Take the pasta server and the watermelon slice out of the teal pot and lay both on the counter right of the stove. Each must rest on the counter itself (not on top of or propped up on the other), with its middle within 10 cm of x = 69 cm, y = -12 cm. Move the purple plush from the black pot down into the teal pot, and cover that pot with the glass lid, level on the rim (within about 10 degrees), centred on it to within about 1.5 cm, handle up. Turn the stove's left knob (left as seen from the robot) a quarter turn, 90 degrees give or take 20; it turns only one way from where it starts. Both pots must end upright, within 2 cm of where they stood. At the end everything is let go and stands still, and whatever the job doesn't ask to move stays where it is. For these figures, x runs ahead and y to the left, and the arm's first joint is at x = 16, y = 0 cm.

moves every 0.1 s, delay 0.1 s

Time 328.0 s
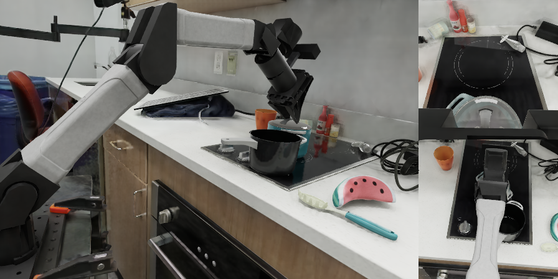C516 R559537431565562544556499417028

R493459499505499494500
R490439497507499491500
R467435499505497496500
R448432503504496500500
R431455506499496508500
R420482513495496515500
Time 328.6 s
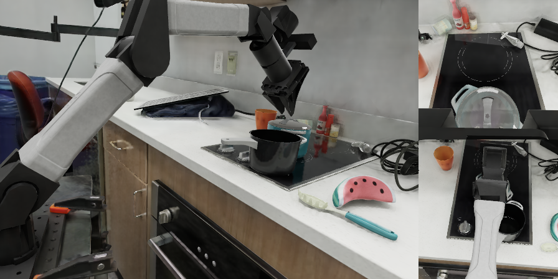C516 R548529428560567543558500418028

R417506510490496521500
R420521503486498523500
R441526496486500520500
R459532496487502516500
R478530499491502511500
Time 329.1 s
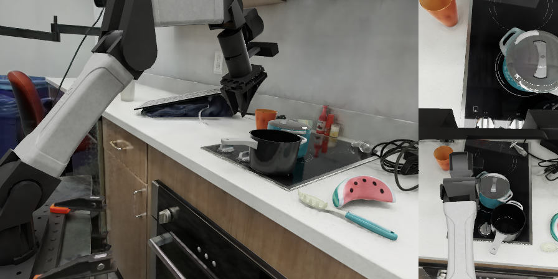C516 R519537430535588531562503422028

R489525502494502507500
R496511506498501502500
R500501509
R502494512504501496500
R504491513505501495500
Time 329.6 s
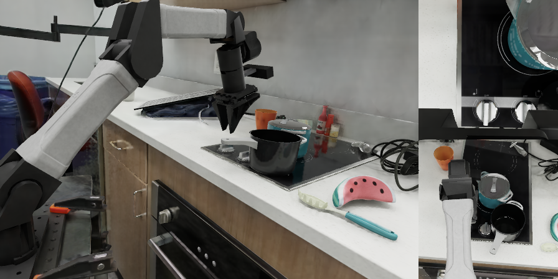C516 R515546427526594521561501420028

R505491514505500495500
R505491514505500495500
R505492513505500495500
R505495510504500496500
R506497507504500497500
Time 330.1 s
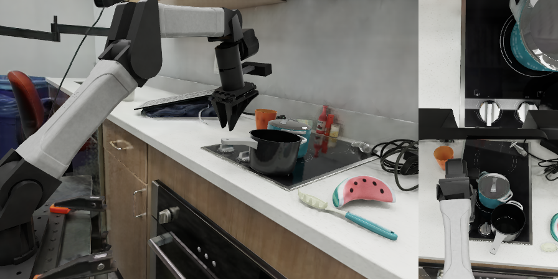C516 R515544429528593523561501421028

R506497505503500498500
R504498502
R502498500
hold
hold
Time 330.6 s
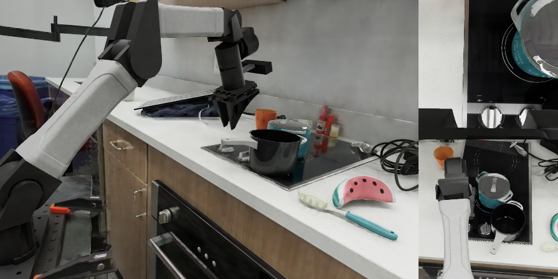C516 R516544431530592525561502421028

hold
R500509498498500502500
R501519497496501503500
R500531497494501505500
R500542497492501507500
R499544497491501507500
R498541496491501507500
R498527496494501505500
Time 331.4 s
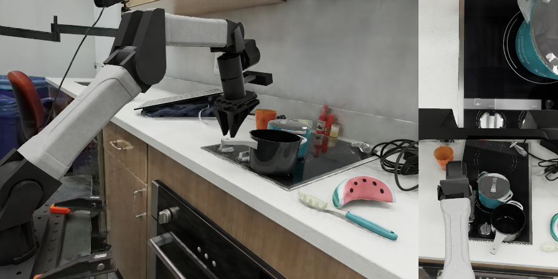C516 R516553431526595520561500420028

R498515495496501503500
R498508496497500502500
R498507496497500502500
R498507496497500502500
R498507496497500502500
R498506496497500502500
R498506496
R498503496
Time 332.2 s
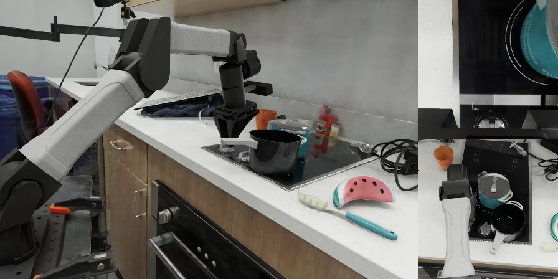C516 R517556431524595518561500420028

R498502496
R498502496
R498501497
R499501498
hold
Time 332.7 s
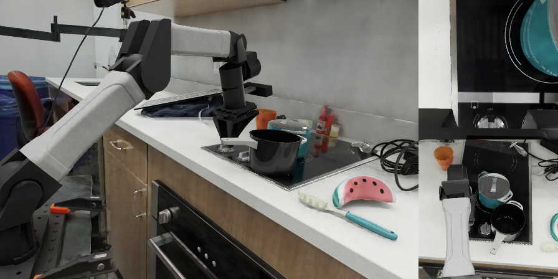C516 R516557430523596517560499420028

hold
hold
hold
R501499500501500499473
R501500500501500499473
R499500503502500500484
